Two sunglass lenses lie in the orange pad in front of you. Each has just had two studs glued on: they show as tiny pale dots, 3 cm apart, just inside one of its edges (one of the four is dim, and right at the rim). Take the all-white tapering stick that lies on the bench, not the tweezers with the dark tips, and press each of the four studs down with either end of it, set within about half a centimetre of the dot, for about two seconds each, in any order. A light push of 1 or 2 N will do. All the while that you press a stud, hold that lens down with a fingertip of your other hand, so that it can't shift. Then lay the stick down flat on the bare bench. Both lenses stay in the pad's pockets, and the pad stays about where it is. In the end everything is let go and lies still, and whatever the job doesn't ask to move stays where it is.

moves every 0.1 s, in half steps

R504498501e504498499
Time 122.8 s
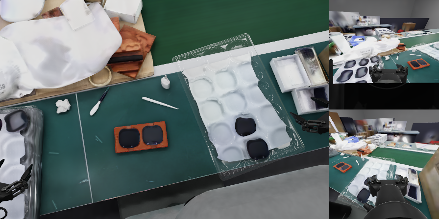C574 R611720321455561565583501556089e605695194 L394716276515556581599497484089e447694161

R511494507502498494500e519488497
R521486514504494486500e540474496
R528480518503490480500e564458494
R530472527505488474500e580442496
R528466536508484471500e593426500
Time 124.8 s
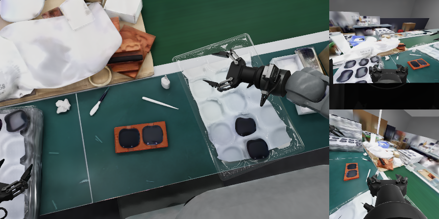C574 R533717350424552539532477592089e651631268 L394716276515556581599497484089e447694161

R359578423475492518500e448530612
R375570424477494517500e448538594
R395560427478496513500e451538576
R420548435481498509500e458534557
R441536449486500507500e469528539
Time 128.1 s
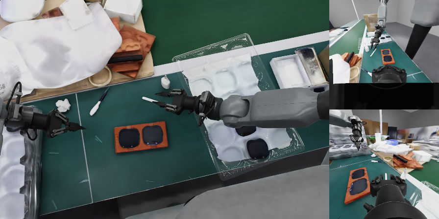C574 R492751336417547529532500595031e622652302 L440735303579561497496501400000e389669219

R499502504 L536526514
L514512508
L508504502e495490505
Le493486502
hold
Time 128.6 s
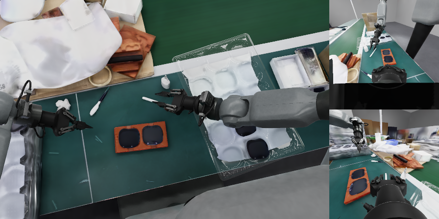C574 R492752337417547529532500595031e622653302 L443737305579561496495500400000e389669222

hold
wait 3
R493506502
R487514503
R475528502
R467538502
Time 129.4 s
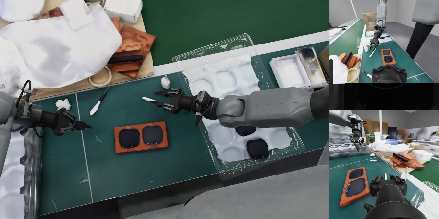C574 R490755338417547529533499594031e619655303 L443737305579561496495500400000e389669222

R473534499
R484526498
R494518498
R497512497
R499508498
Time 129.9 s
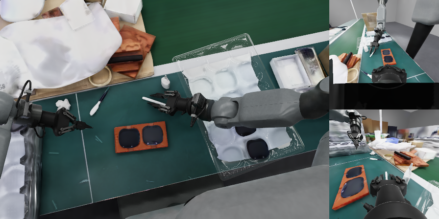C574 R487760338417547529533500595031e615659305 L443737305579561496495500400000e389669222

R498508499
R498508499
R499508498
R499504496
R499502496
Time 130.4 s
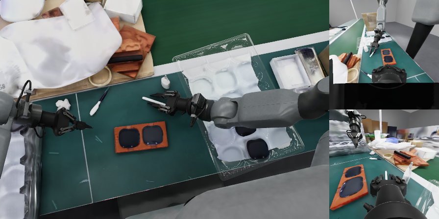C574 R487761338417547529533500594031e614660305 L443737305579561496495500400000e389669222

R499502496
R499502496
R499504496
R499502498
R499502498
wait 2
R501504498
R501506498
R501506498
R502506499
R504506499
R504506499
R504506499
R504506499
R504506499
R504506499
R504506499
R504506499
R504506499
R504506499
R504506499
R504502499499500498469
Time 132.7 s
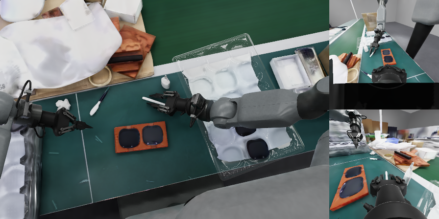C574 R486761338416546529532500595026e614660305 L443737305579561496495500400000e389669222

R504500499499500498469
R505500503500502500479
R503498505500502500492
R503498505500500500492
R503498505500500500492
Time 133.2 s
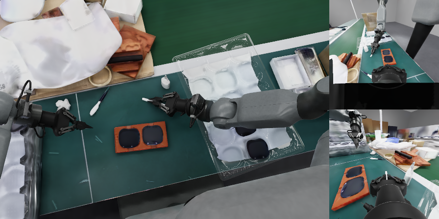C574 R486761337416547528532500595008e614660305 L443737305579561496495500400000e389669222

R503498505
R503498505
R503498505
R503498505
R503500503
R503500503
R503500503
R503500503
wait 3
R500484494502498499492
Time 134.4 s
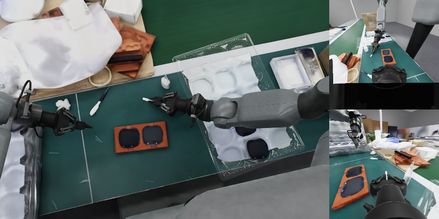C574 R487761337417547528532500595008e614659305 L443737305579561496495500400000e389668222

R499468487
R496452476511480490492 L516504500
R494444469522462481492 L532508502e492482508
R497436466529452477492 L562516500e495488511
R501434457531446475492 L579520498
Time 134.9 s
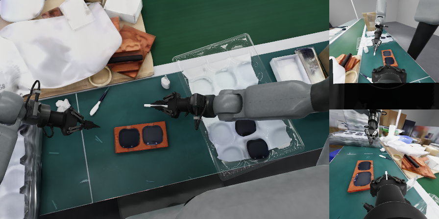C574 R489754329420559513504482598008e617647307 L451739306579562497496501400000e389668224

R505442450532444473492 L604526498
R506448446532444473492 L618532498
R506456439532444473492 L621538495
R504462437532444473492 L617540496
R503472435532442473492 L599544495
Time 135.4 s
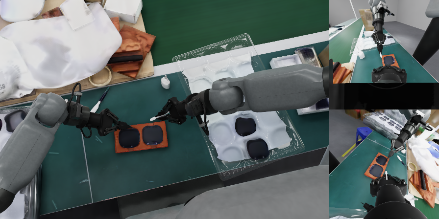C574 R495748317435576498456465583008e616632311 L476747307579562497495501400000e394675228

R503480435532440471492 L586546494
R502490438530440471492 L557540494
R499496440530440471492 L536534495
R496506453528446474492 L511526499
R490510458523450477492 L503518497
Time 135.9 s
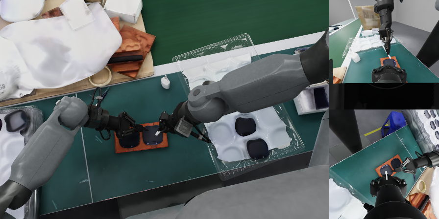C574 R499748304462592496414466538008e597618319 L489755306579561496495501400000e400682232

R491512471517464484492 L498514499
R488510476511476490492 L500514500
R492506483503488495492 L501512498
R493500488501494498492 L499512498
R493498494 L499510498
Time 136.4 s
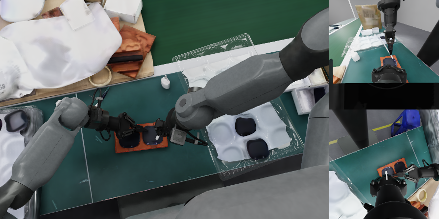C574 R498750302469595497407471524008e587615322 L489757306579561496494501400000e400682232

R493496494 L501506498
R493496494 L501506498
R495496495 L501506498
R495496495 L499506498
R497498497 L499506498
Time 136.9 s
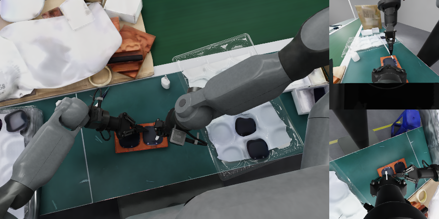C574 R498750301469595497407471523008e586615322 L489757306579561496494501400000e400682232

R497498497 L498504499
L498504499
L498504499
L499504498
L499504498
L498504499
L498504499
R502504494 L499506498
R504508486 L499506498
R504512486 L498506499
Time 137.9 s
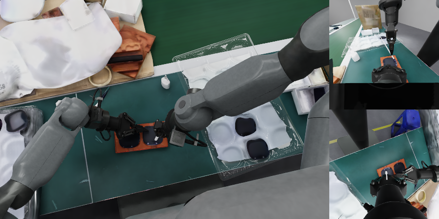C574 R497750300469595498407470523008e586615322 L489757306579561496494501400000e400682232

R506516485 L498506499
R505516489 L499506498
R504514493 L499506498
R503512495 L499506498
R503510497 L499506498
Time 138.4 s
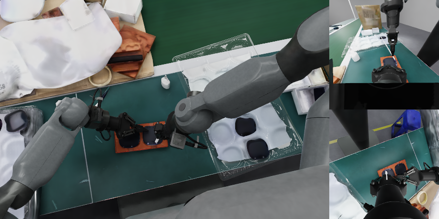C574 R497752299469595497407470522008e585617322 L489757306579561496494501400000e400683232

R503510497 L499506498
R502510499 L499506498
R504512499 L499506498
R503510497 L499506498
R503510497 L499506498
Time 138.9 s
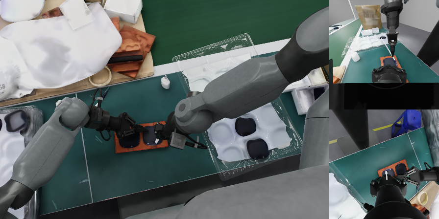C574 R498753299469595497407470522008e585617322 L489757306579561496494501400000e400683232

R503510497 L499506498
R503510497 L499506498
R503508497 L499506498
R502506499 L499506498
R502506499 L499506498
R502506499 L499506498
R503506497 L499506498
R502506499 L499506498
R502506499 L499506498
R502506499 L499506498
R502504499 L499506498
R502504499 L499506498
R502504499 L499506498
R502504499 L499506498
R502504499 L499506498
R502504499 L499506498
R502504499 L499506498
R503504497 L499506498
R503504497 L499506498
R502504499 L499506498
R502504499 L499506498
R503504497 L499506498
R503504497 L499506498
R502494499 L499506498
R502484499 L499506498
R488482497 L499506498
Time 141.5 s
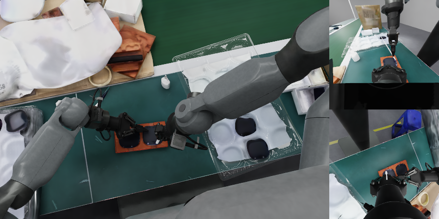C574 R498752298469595497407471523008e585617322 L489757306579561496494501400000e400683232

R470480503 L499506498
R462490504 L499506498
R462498504 L499506498
R475506502 L499506498
R489510495 L499506498
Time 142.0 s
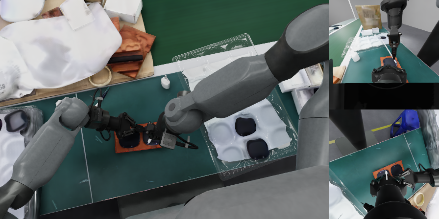C574 R491751299469595497407470522008e580618323 L489757306579561496495501400000e400683232

R497508497 L499506498
R499506498 L499506498
R500506500 L499506498
R500506500 L499506498
R500506500 L499506498
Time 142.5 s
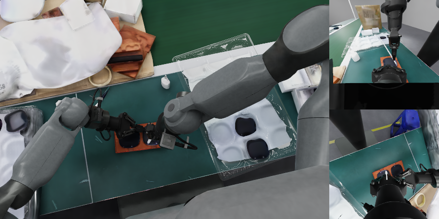C574 R491752299469595497407470523008e579619323 L489757306579561496495501400000e400683232

R501506498 L499506498
R501506498 L499506498
R501504498 L499506498
R500504500 L499506498
R500506500 L499506498
R500504500 L499506498
R501504498 L499506498
L499506498
L499506498
L499506498
L499506498
L499506498
L499506498
L499506498
L499506498
L499506498
L499506498
L499506498
L499506498
L499506498
L499506498
L499506498
L499506498
L499506498
L499506498
L499506498
L499506498
R502492499 L499506498
R502482499 L499506498
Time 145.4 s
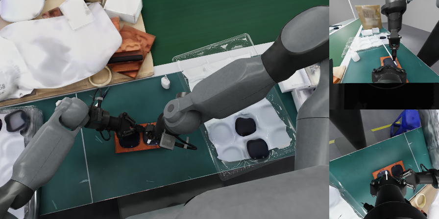C574 R491753298469595497407471523008e579619323 L489757306579561496495501400000e400682232

R501480498 L499494498
R498478506 L499484498
R492482506 L486478496
R488484505 L476474498
R476488504 L449476499
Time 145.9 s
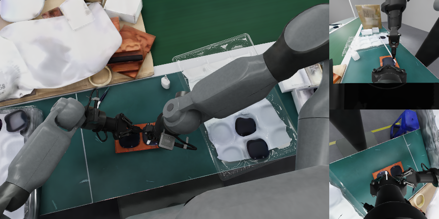C574 R490750298469595496407471523008e579618323 L486755304579562495495499400000e398680230

R465490505 L429480496
R455494505 L416492496
R452498500 L418502497
R457500497 L445510498
R462500496 L465516499
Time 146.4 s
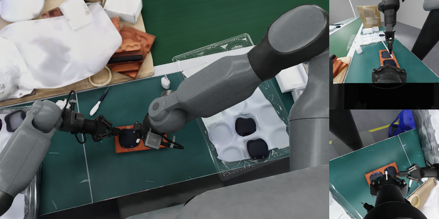C574 R480749299469595497407470523008e572619324 L469756303579562496495500400000e394676226

R471502499e489524503 L488514499
R478502496e498526501 L496510501
R488500497 L503506503
L501508502
L502506501
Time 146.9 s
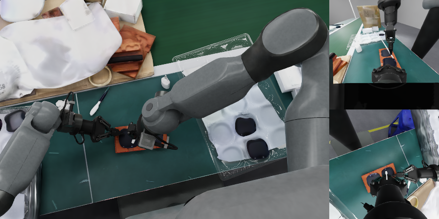C574 R477750298469595497407470522008e570622324 L468757303579561496494501400000e394676226

L500506500
L500506500
L500506500
L502506501
L502506501
L500506500
L500506500
L500506500
L500506500
L502506501
L502506501
L500506500
R498506491 L500506500
R498510483 L500506500
R496514482 L500506500
R498514483 L500506500
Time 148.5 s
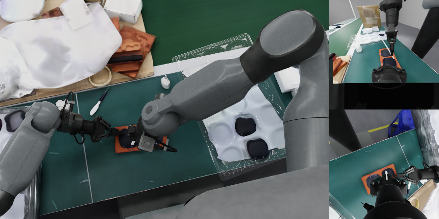C574 R476751296469595497407470523008e569624324 L468757303579561496494501400000e394676226

R500512492e504522501 L500506500
R501510496e508522500 L500506500
R499506498 L500506500
R500504500 L500506500
R500504500 L500506500
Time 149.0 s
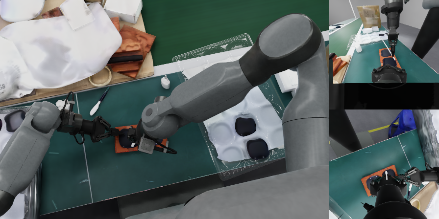C574 R476753295469595497407470523008e570627324 L468757303579561496494501400000e394676226

L500506500
R500504500e508516500 L500506500
R499504502e510518501 L500506500
R500504500 L500506500
R500504500 L500506500
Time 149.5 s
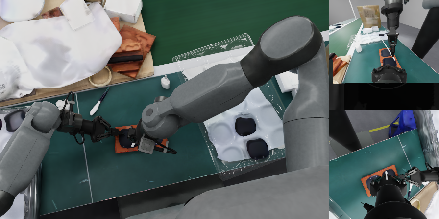C574 R476753296469595497407470522008e571629324 L468757303579561496494501400000e394676226

R500504500 L500506500
R500504500 L500506500
R500504500 L500506500
R500504500 L500506500
L500506500
L500506500
L500506500
L500506500
L500506500
L500506500
L500506500
L500506500
L500506500
L500506500
L500506500
L500506500
L500506500
L500506500
L500506500
L500506500
L500506500
L500506500
R500494500 L500506500
R500486500 L500506500
R485482500 L500506500
R468480504 L500506500
R459488506 L500506500
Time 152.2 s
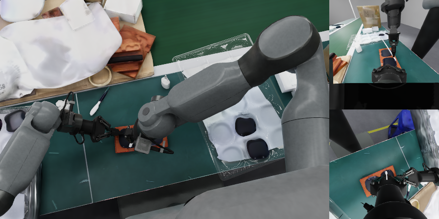C574 R473751295469595496407471523008e570630324 L468757303579561496494501400000e394676226

R458498503e473518499 L500506500
R473504501e486524498 L500506500
R487510494 L500506500
R497508497 L500506500
R497506497 L500506500
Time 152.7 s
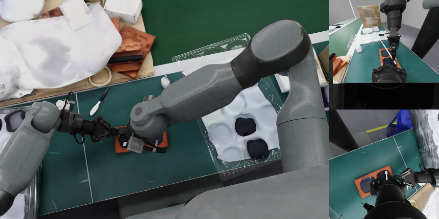C574 R469752296469595497407471523008e567633324 L468757303579561496494501400000e394676226

R499506498 L500506500
R499506498e506518500 L500506500
R499504498e509520498 L500506500
R499504498 L500506500
R500504500 L500506500
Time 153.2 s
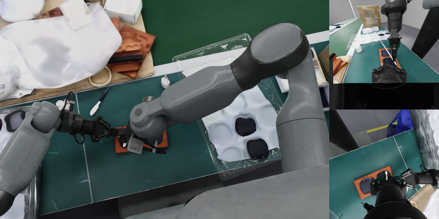C574 R468753295469595497407470522008e568636324 L468757303579561496494501400000e394676226

L500506500
R500504500 L500506500
R500506500 L500506500
R500504500e509516498 L500506500
R500504500e509516498 L500506500
R500504500 L500506500
R502504501 L500506500
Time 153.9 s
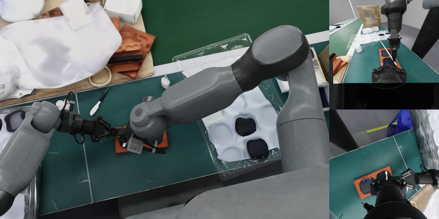C574 R468753296469595497407470522008e569638324 L468757303579561496494501400000e394676226

R502504501 L500506500
R502504501 L500506500
R502504501 L500506500
R502504501 L500506500
R502504501 L500506500
L500506500
L500506500
L500506500
L500506500
L500506500
L500506500
L500506500
L500506500
L500506500
L500506500
L500506500
L500506500
L500506500
R502494501 L500506500
R502484501 L500506500
R508478502497506503492 L500494500
R510476509494512509492 L500482500
R519476522485528517492 L491472502
R523476529478538521492 L482466504
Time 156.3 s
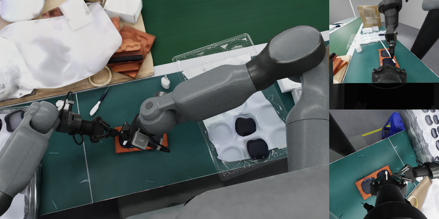C574 R470749297461592494414465536008e580639322 L467755302579562496495499400000e393675226

R531482541471548525492 L459454508
R529482553468552529492 L444444510
R532492566466556528492 L424436513e472452495
R529496572468556529492 L416434513e472450495
R525506579468556527492 L414446511
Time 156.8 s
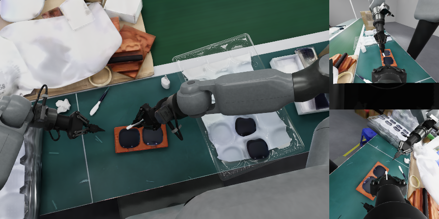C574 R475745311436576493450464579008e607650312 L450742303579561495494500400000e388666224

R523512578466554526492 L427452510
R519520577468554529492 L448462509
R517528575468554529492 L462472511
R516538564466554526492 L484484506e490474506
R511544559468554527492 L495490505e490472508
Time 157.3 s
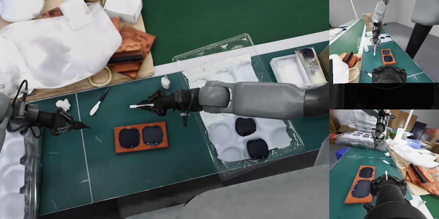C574 R477749329418556509500484599008e617662301 L441737304579561496495500400000e386661224

R506546539471546525492 L496496501
R506548524474540522492 L499494502
R499544510484522512492 L499494504
R498544501493506504492 L499494502
R495526503 L499494502e492478506
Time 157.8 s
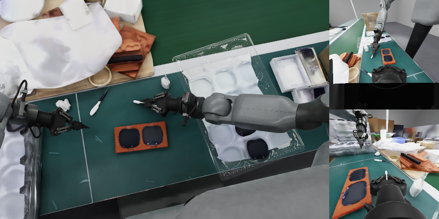C574 R478760335415548521524500597008e617671296 L441736305579561496495500400000e385660225

R494514500 L499496502e492476508
R493502496
R495498497
R495498497
R495498497
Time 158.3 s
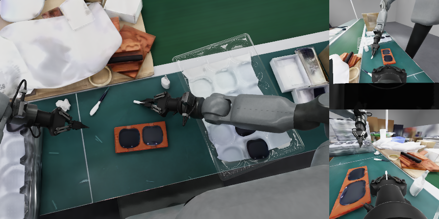C574 R478761335415548521524500597008e616672296 L440736304579562496495500400000e384657225

R495498497
R497498497
hold
R498500499500500500524
R498502499500500500524
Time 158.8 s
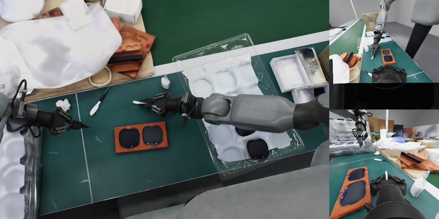C574 R478761334415548520523500597017e616672296 L440736305579561496495500400000e384657226

R500500500500500500520
R502500501500500500506
R504486501
R504470499
R514442502
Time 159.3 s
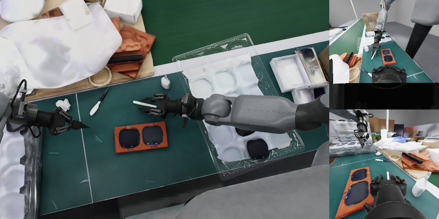C574 R478758332415549519523502597030e618671296 L440736305579561496495500400000e384657226

R523420506
R537416508
R546422506
R542444507
R531458508
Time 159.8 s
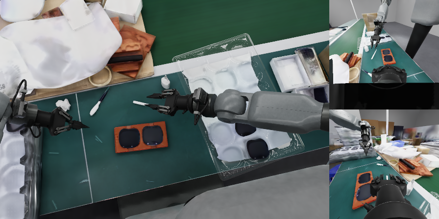C574 R486743331415548520523501597030e628661293 L440736305579561496495500400000e384657226

R515478506
R506486508
R500492508
R500492508
R500492508
R500492508
R500494506
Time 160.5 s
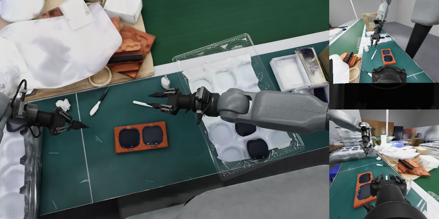C574 R487741331415548520523501597030e629660292 L440736305579561496495500400000e384657226

R501496504
hold
hold
hold
hold
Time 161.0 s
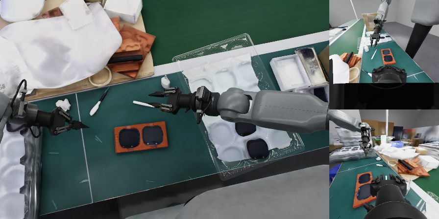C574 R487741332415548520523501597030e629660292 L440736305579561496495500400000e384657226

hold
hold
hold
hold
hold
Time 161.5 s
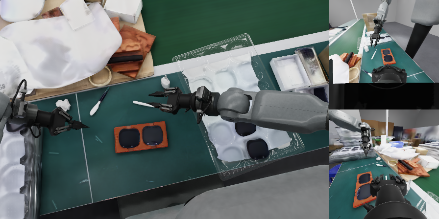C574 R487741332415548520523501597030e629660292 L440736305579561496495500400000e384657226

hold
hold
hold
hold
hold
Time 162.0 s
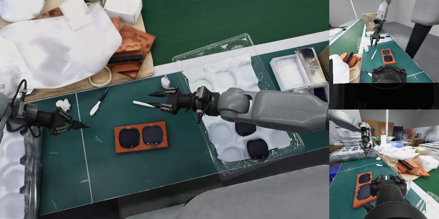C574 R487741332415548520523501597030e629660292 L440736305579561496495500400000e384657226

done
